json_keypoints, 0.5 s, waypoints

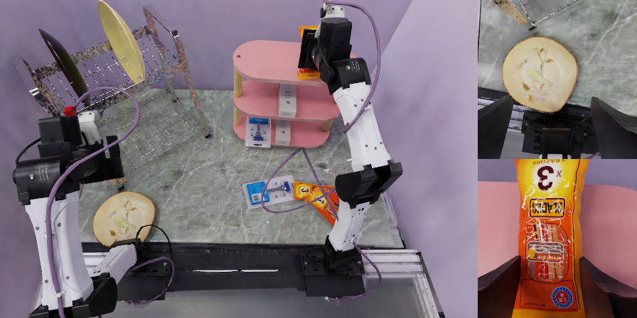R 513 -227 402, 93 -5 -37, -5 -100 0, 55. L 174 338 316, 62 11 -78, 17 -99 0, 77. Camera -172 13 941, 52 -2 -85, -1 -100 2
{"right": {"points": [401.6, -221.2, 446.1, 514.9, -189.3, 401.7, 511.1, -264.7, 402.1]}, "left": {"points": [99.9, 324.7, 409.0, 182.5, 289.7, 315.6, 166.0, 385.4, 315.7]}}

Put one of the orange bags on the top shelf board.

{"right": {"points": [401.7, -223.4, 430.5, 516.1, -196.6, 387.2, 510.6, -267.8, 387.6]}, "left": {"points": [99.9, 324.6, 408.9, 182.4, 289.5, 315.5, 165.8, 385.4, 315.4]}}
